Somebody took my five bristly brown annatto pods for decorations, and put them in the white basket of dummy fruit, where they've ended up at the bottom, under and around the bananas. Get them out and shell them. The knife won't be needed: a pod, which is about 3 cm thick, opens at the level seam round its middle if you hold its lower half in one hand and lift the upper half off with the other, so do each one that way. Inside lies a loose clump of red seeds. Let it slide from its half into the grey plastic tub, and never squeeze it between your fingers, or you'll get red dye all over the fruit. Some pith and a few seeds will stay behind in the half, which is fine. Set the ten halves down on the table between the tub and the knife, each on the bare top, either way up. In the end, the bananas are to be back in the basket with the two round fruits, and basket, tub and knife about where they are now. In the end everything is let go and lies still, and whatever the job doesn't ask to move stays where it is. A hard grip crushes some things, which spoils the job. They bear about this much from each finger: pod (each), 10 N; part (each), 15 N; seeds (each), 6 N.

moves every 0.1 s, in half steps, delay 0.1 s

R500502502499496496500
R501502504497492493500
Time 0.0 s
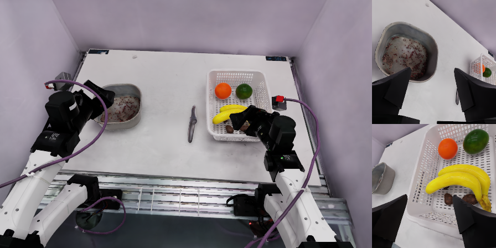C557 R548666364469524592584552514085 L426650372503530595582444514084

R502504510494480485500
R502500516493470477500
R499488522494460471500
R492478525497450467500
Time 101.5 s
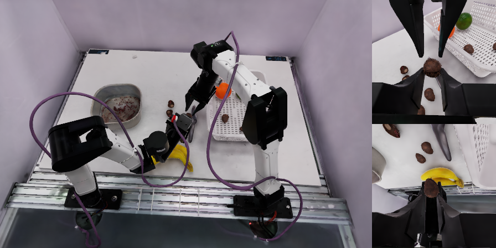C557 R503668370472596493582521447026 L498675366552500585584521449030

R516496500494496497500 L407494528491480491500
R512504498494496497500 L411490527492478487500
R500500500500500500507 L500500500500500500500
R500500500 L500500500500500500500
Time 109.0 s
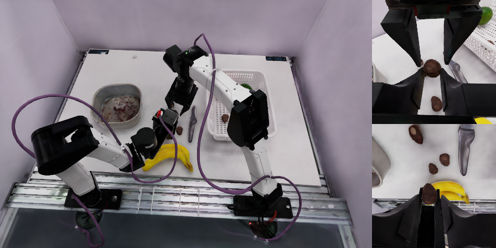C557 R488673372482598509592520465042 L487675370545502589588518456030

R500500500
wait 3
R500500500500500500495
R500500500500500500495
R500500500500500500492
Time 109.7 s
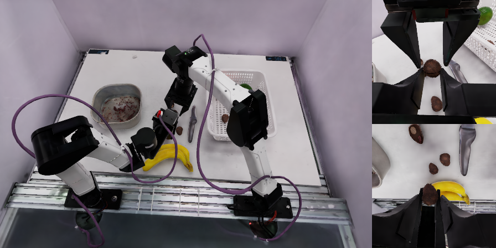C557 R487673372482598509591520465040 L487675370545502589588518456030

R502500498500500500492
R502500498500500500492
R502500498500500500493
R502498498500500500495
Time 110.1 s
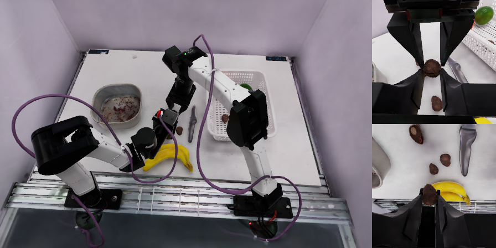C557 R487674372482598509591520465030 L486675370544502590588518456030

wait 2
R502498498500500500506
hold
R502496498
R502496498
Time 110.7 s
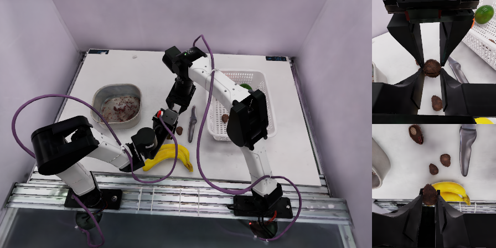C557 R487674372482598509591520465030 L486675370544502590588519456030

R502496498
R502496498
R502496498
R502496498
R502496498
R502496498
R502496498
R502496498
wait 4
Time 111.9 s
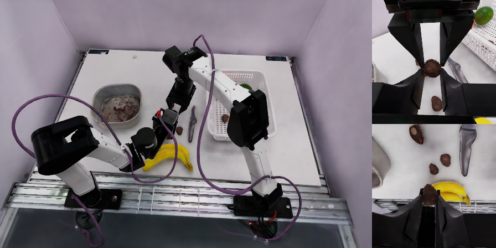C557 R487674372482598510591521465030 L486675370544502590588518456030

hold
R502498500
R502496500
R503488505
R505480509
R508468513
R511460518 L498506500
R507468517 L496520499495500507500
R509478518 L494536499492500513500
